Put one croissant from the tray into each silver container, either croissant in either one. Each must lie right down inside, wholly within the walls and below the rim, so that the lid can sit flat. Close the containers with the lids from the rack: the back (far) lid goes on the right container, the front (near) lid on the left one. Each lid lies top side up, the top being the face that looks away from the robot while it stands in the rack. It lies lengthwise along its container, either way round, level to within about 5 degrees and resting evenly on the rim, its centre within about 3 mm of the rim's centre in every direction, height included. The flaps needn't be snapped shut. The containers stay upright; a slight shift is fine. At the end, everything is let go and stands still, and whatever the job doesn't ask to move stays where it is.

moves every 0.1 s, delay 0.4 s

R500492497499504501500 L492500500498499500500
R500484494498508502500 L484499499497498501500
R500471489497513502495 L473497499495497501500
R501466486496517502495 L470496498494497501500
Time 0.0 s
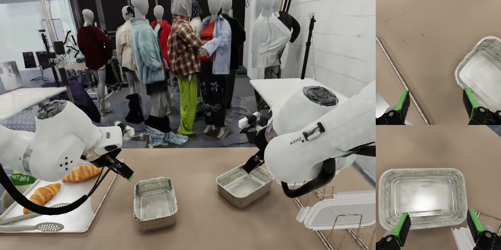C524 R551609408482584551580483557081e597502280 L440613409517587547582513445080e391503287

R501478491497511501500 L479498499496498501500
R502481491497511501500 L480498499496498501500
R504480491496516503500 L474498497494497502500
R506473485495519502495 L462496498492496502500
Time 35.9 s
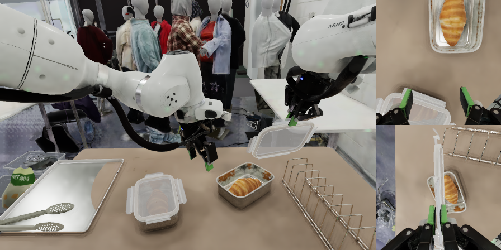C524 R570570405485592537527540412006e594506262 L503600399513599510558500419072e412508310

R468510513507490503494 L466495490
R469512513506491503494 L467494490501500498500
R474519512506492503494 L467495491
R477524511505493503494 L466495491502500498500
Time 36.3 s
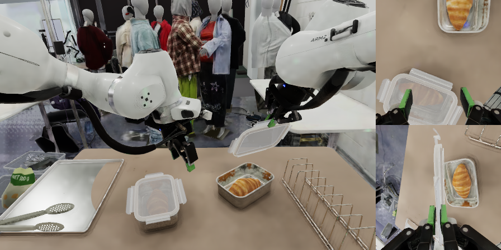C524 R556572410477587544537549421006e596505266 L490598395516598511558500418078e403504300

R484529508504495502494 L466495490
R486530507503496501494 L467495490502501498500
R490525506503497501494 L466495490
R492519505502498501494 L469495492501500498500
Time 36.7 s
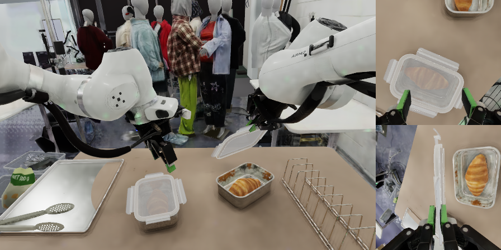C524 R545580413468582547544557431006e596503273 L476595391518598512558500419078e394503290

R496509503 L480497494
R498502502 L484498495
R500499502 L485499495
L483498495
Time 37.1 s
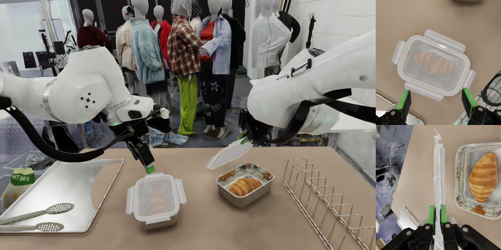C524 R540590415465580548547560435006e596502280 L463593387520597514558500418078e387503281

L485498495501500500500
L490500497
L492500499
L492499499501501500500
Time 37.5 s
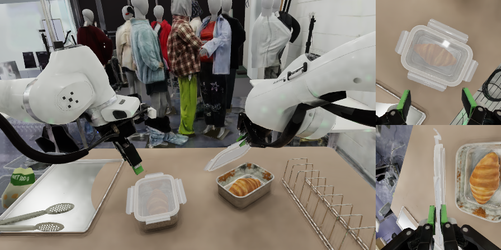C524 R540591415465580549547560435006e596502281 L456591386521597514558499419078e383504276

L491499498
L491499497
L492499497
L494500499
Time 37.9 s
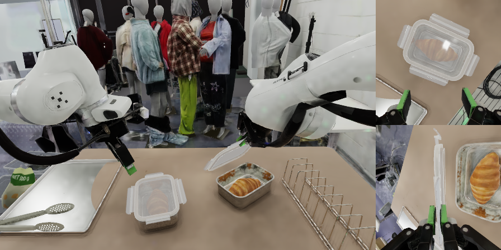C524 R540591416465580548547560435006e596502281 L454591385522596515558499418078e381505272

L496501499
L498501500
hold
hold
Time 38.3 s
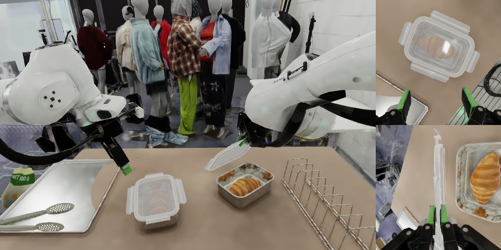C524 R540591416465580548547560435006e596502282 L451590384522596515557499418078e380506271

hold
hold
hold
R505503494
R509505488
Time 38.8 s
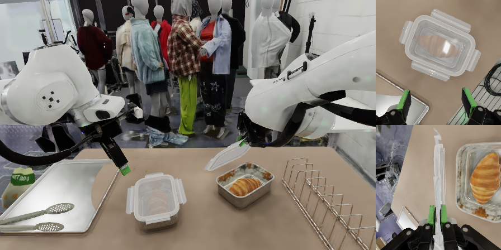C524 R540591416465580548547560435006e596502281 L451591384522596515557500418078e380506270

R515509478
R517511474
R518516473
R517518475
R515521477
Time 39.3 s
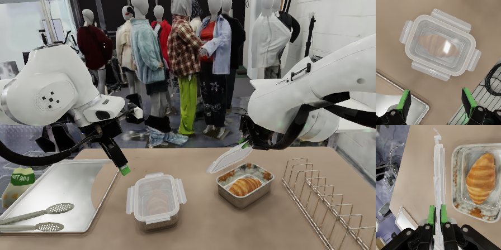C524 R543593412465580548547559435006e597503279 L450591384522596515557500418078e380506270

R514523478
R512526482
R510526486
R506517492
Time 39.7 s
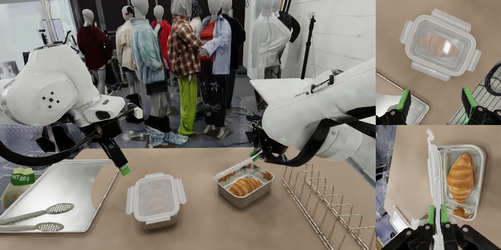C524 R550601402465580548547559435006e602504272 L450591384522596515557500418078e380506270

R504516495
R503515496
R503516496
R502512498
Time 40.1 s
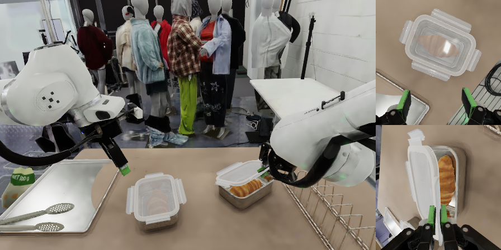C524 R554610396465580548547560435006e606504273 L450591384522596515557500418078e380506270

R502510498
R502511498
R501510498
R501506499
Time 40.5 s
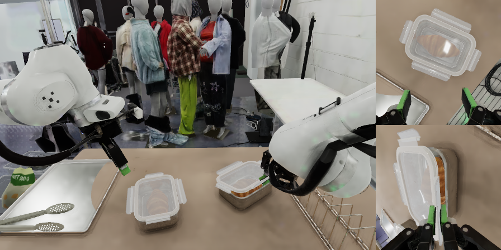C524 R555615395465580548547560435006e608503278 L450591384522596515557500418078e380506270

R501506499
R502506498
R502508498
R501506498
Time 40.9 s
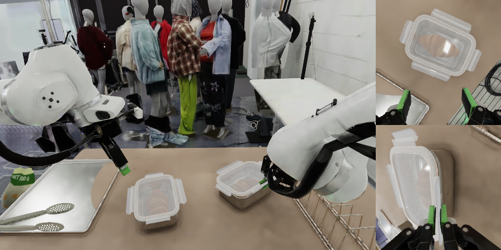C524 R555619395465580548547560435006e610503283 L450591384522596515557500418078e380506270

R501504499
Re495499501
Re495499500
hold
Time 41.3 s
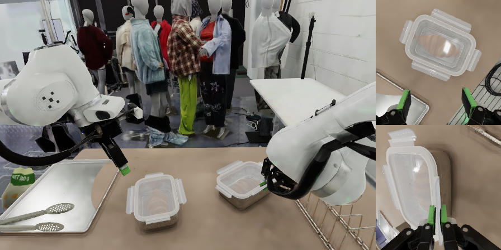C524 R555621394465580549547560435006e611503285 L450591384522596515557500418078e380506270

hold
hold
hold
hold
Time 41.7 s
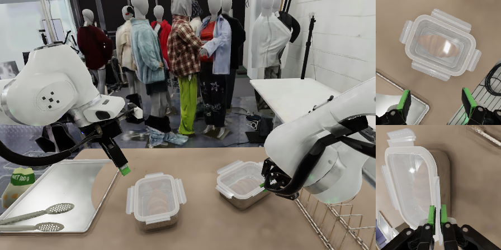C524 R555621395465580549546560435006e611503286 L450591384522596515557500418078e380506270

R500499499500500500531
R500499500500500500531
R500500500500500500530
R499499500500500501521
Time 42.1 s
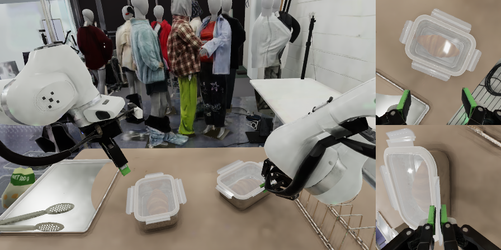C524 R556621394465580549547560435006e610503286 L450591384522596515557500418078e380506270

R499499501501500500512
hold
hold
hold
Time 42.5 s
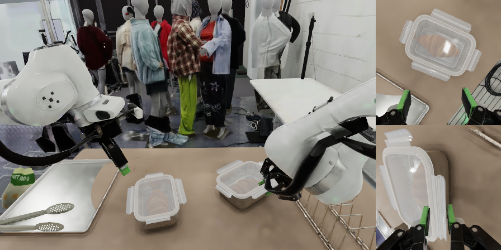C524 R556621394465580548546560434033e610503286 L450591384522596515557500418078e380506270

hold
hold
hold
hold
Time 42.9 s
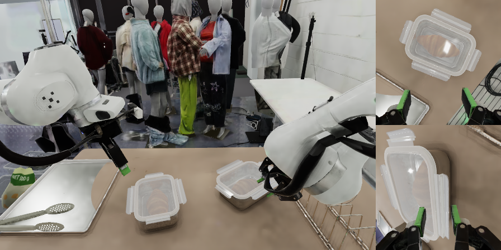C524 R556621394465580549547560435037e609503284 L450591384522596515557500418078e380506270

hold
R503491495496500498500
R507482489493500496500
R511466484488501492511e453508417
R516454479485501489511e454515413
R516445482483502486531e455517428
R517442488483502484522e460514453
R512451495487502487533e474507481
R504466499491501493525
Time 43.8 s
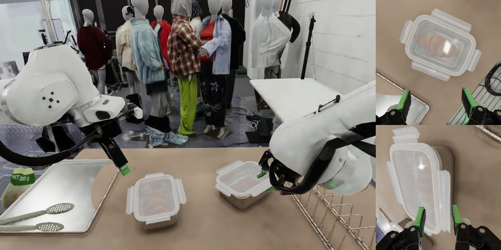C524 R555612392465584542549554432047e602505270 L450591384522596515557500418078e380506270

R501491500496501498516
R502498500499501499507
R502502500
hold
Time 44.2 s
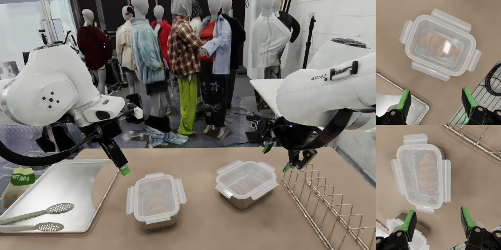C524 R559592389480594526555533423073e592508256 L450591384522596515557500418078e380506270

hold
hold
hold
hold
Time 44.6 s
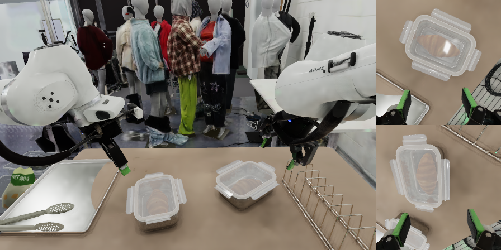C524 R559591389481595525555532423080e592508257 L450591384522596515557500418078e380506270

hold
hold
hold
hold
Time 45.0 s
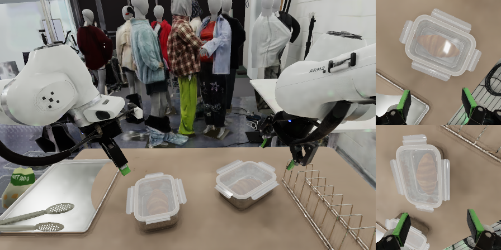C524 R559591389481595526555532423080e592508256 L450591384522596515557500418078e380506270

hold
hold
hold
hold
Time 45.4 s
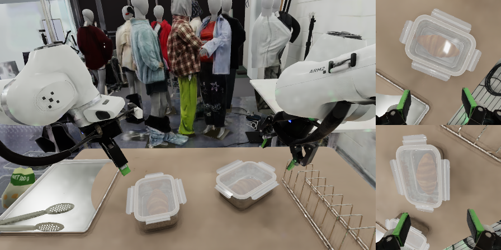C524 R559591389481595526555532423080e592508256 L450591384522596515557500418078e380506270

hold
hold
hold
hold
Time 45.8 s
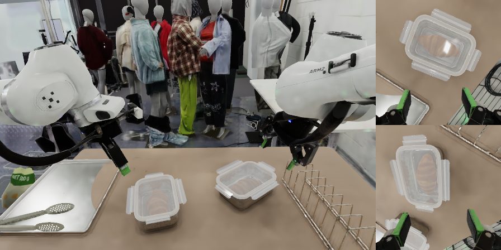C524 R559591389481595526555532423080e592508256 L450591384522596515557500418078e380506270

done
